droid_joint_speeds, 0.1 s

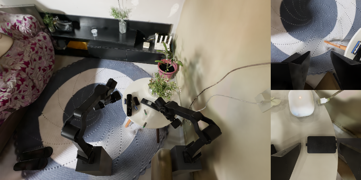R joints 31 95 51 -45 22 87, 264 -228 14, 22 -31 -93, -83 -56 -1, 76. L joints -22 96 75 -59 -11 -51, 326 215 102, 23 12 -97, 50 -87 1, 39. Camera -139 42 959, 56 -2 -83, -1 -100 2

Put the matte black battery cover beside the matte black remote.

[0.01, -0.06, -0.04, -0.06, 0.01, 0.02, 0.42, 0.00, 0.00, 0.00, 0.00, 0.00, 0.00, 0.55]
